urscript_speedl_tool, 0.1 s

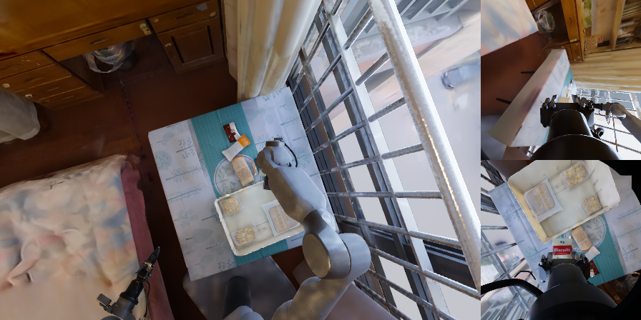R 122 1235 99, 4 100 5, -100 4 9, 57. L -302 1204 -233, 41 43 80, 19 -90 38, 46. Camera 1361, 1 100 9, 100 -1 0

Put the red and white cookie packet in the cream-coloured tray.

speedl(in_tool([0.090, -0.052, -0.003, 0.10, -0.10, -0.53]), a=5) # right
rq_move(101) # right
speedl(in_tool([0.000, 0.000, 0.000, 0.00, 0.00, 0.00]), a=5) # left
rq_move(121) # left
